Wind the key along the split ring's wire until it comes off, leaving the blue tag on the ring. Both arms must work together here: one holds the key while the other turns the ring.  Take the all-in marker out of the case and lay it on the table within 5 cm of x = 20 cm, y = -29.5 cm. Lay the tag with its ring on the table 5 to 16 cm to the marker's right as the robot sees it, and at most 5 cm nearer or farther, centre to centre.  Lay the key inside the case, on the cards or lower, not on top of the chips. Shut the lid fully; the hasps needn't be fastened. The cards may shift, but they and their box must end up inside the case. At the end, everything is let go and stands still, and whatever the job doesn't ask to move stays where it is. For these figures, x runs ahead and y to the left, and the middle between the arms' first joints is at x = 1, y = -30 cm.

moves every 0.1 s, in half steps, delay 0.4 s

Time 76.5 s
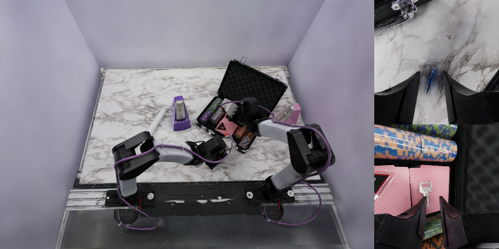C560 R558723388472567568556454569021 L532733336552579534555500416039

R461502438457420450540 L342412511510484491500
R454526428451414447540 L325450516508482500500
R454524428451412447518 L326458514508484500500
R454514432453412449513 L334458509508488498500
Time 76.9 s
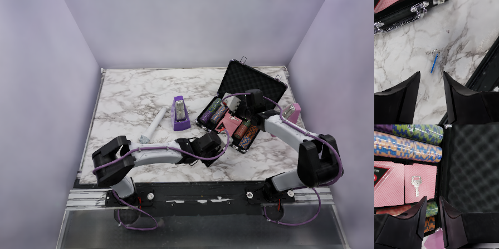C560 R558708387471569566545450573027 L525715334556575537556499417039

R458506434455412450500 L336460505508492496500
R462506432455412450500 L336472497506496498500
R468508430455414450500 L339482487506498498500
R474518429455414448500 L345492479504502498500
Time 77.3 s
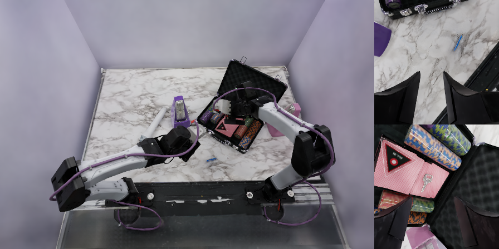C560 R552709382471587541505459591075 L500704338555568549567499426039

R478524429455414446500 L352496472502508496500
R492548436464434456500 L386500468500516496500
R505564444472454467500 L424498464498526492500
R516560455481472481500 L478482463503538490500
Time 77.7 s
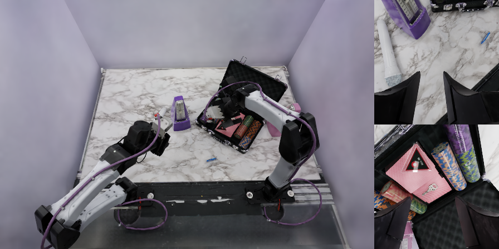C560 R545711378480597516462477590077 L472695343550559563578501438039

R518554463485482487500 L500468472509540487500
R509534473490488493500 L519468479513534489500
R503518480492490494500 L527470482514530491500
R503506482492490496500 L529472486512522491500
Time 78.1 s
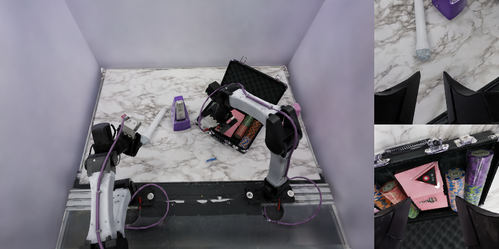C560 R542718373495600500436497577077 L446697342540560569586500450039

R505504478492490494500 L526472491510518493500
R505504476492492494500 L524474493508514494500
R505504476490492495500 L522474493508512494500
R505504476490492495500 L518476493506510494500
